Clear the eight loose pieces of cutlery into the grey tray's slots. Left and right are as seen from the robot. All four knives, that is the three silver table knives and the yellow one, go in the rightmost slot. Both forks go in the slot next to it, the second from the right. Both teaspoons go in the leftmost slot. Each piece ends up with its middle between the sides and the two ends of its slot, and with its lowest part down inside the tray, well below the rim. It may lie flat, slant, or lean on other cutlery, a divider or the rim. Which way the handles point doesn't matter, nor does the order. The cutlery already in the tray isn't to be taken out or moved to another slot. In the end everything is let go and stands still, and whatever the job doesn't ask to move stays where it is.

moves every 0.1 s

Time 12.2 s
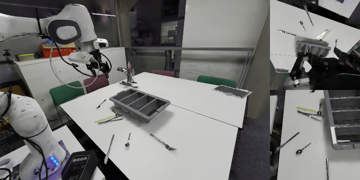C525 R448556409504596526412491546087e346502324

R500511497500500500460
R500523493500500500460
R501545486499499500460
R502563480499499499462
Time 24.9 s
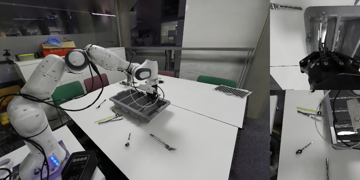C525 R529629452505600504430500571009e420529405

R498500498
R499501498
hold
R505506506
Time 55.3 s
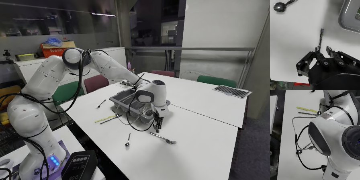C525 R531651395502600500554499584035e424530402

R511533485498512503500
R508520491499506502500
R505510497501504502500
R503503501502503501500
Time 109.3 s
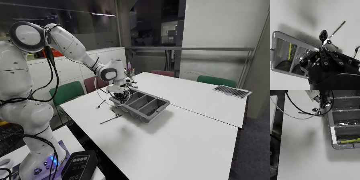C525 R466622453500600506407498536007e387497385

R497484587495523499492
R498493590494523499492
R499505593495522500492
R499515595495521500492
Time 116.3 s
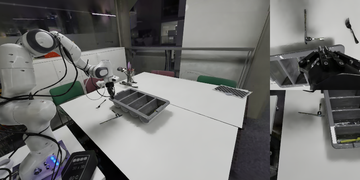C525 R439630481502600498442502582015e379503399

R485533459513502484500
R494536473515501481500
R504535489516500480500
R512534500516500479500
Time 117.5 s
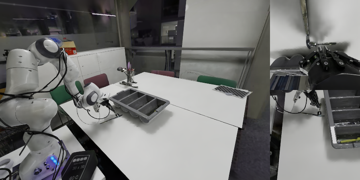C525 R441656471541588525445501584015e370514415

R510499516502499496500
R510499515502499497500
R509501512501499497500
R507501508
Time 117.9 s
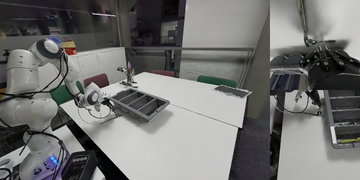C525 R442655475542586527445501583015e369515416

R505502504
R502501501
hold
hold
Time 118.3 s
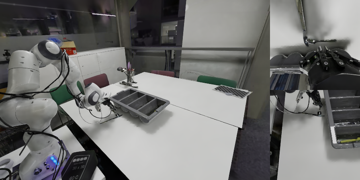C525 R444656475543586527445502583015e369517418

R499498499
R499498499
R499498499
R499498499
R499498499
R499498499
R499498499
R499498499
R499498499
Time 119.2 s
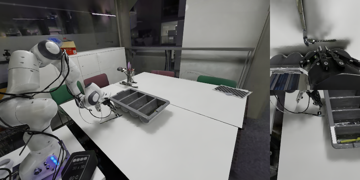C525 R444655476543586527444502583015e369516418

R499499498
R499500498
R499500497
R499501497
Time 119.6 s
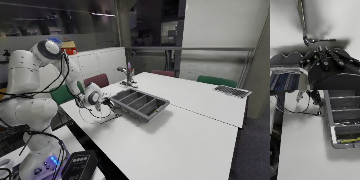C525 R443655476543586528444501583015e369516417

R499501497
hold
hold
hold
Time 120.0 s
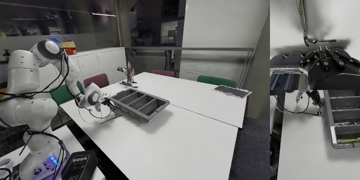C525 R443655475543586527444502583015e369516417

hold
hold
R502502501500500500520
R503505502500500500520
R504506503500499500516
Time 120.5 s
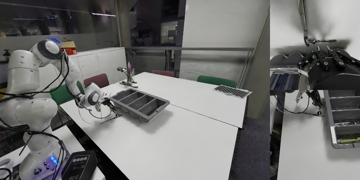C525 R443655475543586527444502583028e369516417

R505508504500499500506
R506509506
R507508508
R508509509501498499500
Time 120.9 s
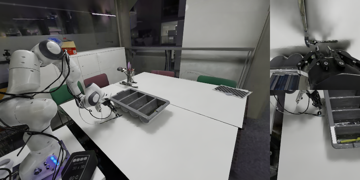C525 R444657474542587527445501583034e371516417

R508511510501497499500
R508512509501497499500
R507511509501497498500
R506510508
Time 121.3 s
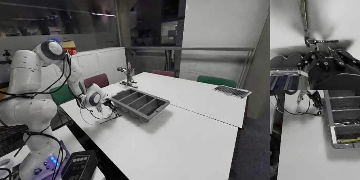C525 R445657475542587528444501583034e373517418

R504509508
R503508508
R503507508
R504507508
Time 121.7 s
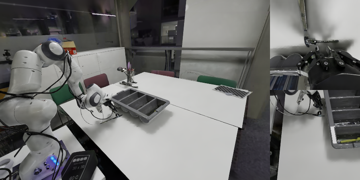C525 R445658475542586528443501582034e373518418

R504507506
R503506504
R502504502
R500502502
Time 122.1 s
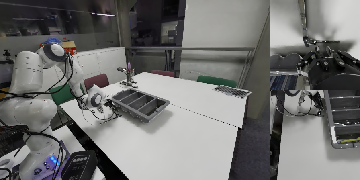C525 R447660476543586529441502581034e373520420

hold
R498498500
R498498499
R499498499
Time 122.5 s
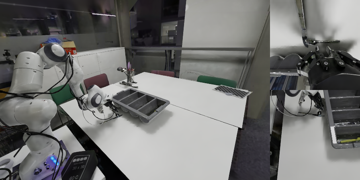C525 R447660477543586529442502582034e373520421

R499498499
R499498499
R499498499
R499498499
R499498499
R499498499
R499498499
R499499498
R499499498
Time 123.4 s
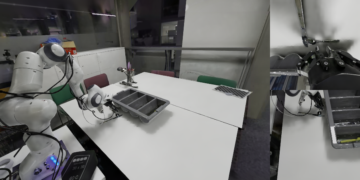C525 R446659477543585529442501582034e373520421

R499500497
R499500497
R499500498
hold
hold
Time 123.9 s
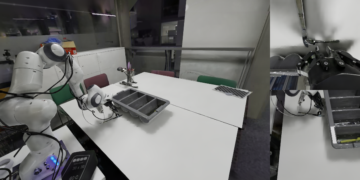C525 R446659477543586529442501582034e373520420

R500502499
R500504499499501500500
R500507500
R500510500
R500512500
R502513500
R503514500
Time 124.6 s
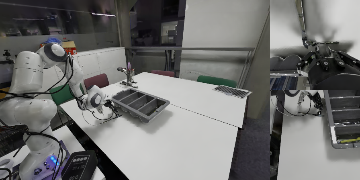C525 R445661476542586529442501582034e374520421

R504514501
R504514502
R504514504
R505514505
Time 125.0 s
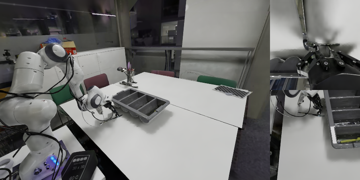C525 R445662475541587528442502582034e374521421

R506514506
R506514507
R506515507
R500500500500500500500
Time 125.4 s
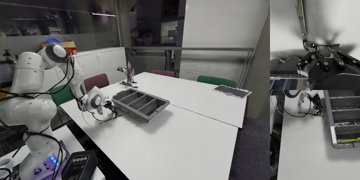C525 R445663475541587528442501582034e374521422

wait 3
R498500498
R495501497
R494503496
R492504495
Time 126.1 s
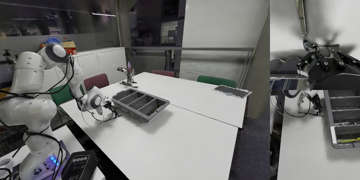C525 R444663474541587528442501582034e374521421

R491505494499500501500
R490505494
R489504493
R488504492
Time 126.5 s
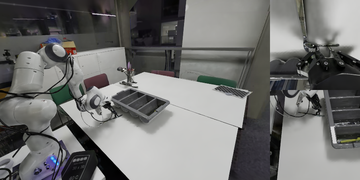C525 R443663474540587528442501582034e374520421

R489504492
R489506492
R489507492499501501500
R490507492
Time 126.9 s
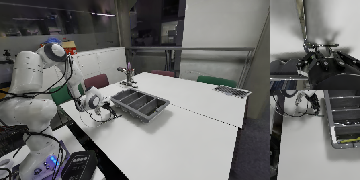C525 R441663472540588528442501581034e373520420

R489506491
R488505490
R488505490
R488505490498501501500
